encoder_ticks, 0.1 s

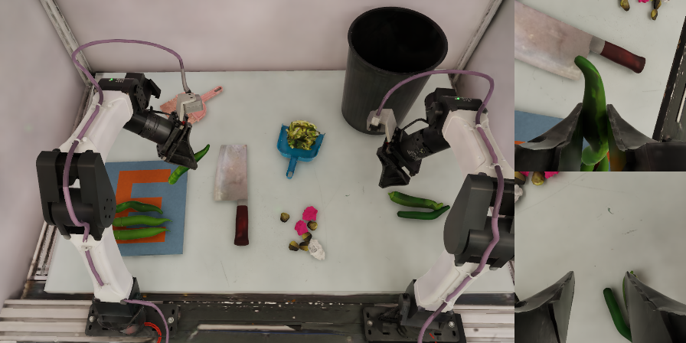R joints -6 99 80 -70 -36 -68, 311 -266 138, 9 59 -80, 89 -41 -19, 46. L joints -3 110 92 -74 50 57, 333 181 159, -4 -77 -63, -85 -31 43, 19. Camera -174 6 968, 51 3 -86, 2 -100 -2
1975,3170,2955,1257,1634,1277,46,2018,3296,3098,1209,2615,2693,19

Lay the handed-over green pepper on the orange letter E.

1956,3198,2954,1260,1746,1201,46,2052,3295,3100,1127,2535,2822,6
